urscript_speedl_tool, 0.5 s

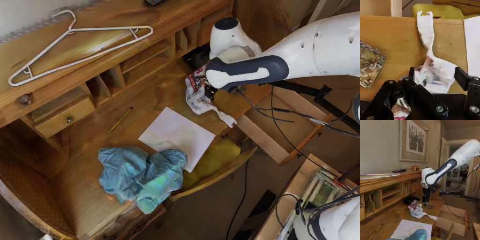R 159 736 576, 8 100 4, -73 8 -68, 67. Camera 1054, 0 86 52, 100 0 0

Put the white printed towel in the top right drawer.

speedl(in_tool([0.012, -0.001, 0.020, -0.03, -0.01, -0.02]), a=5)
rq_move(52)
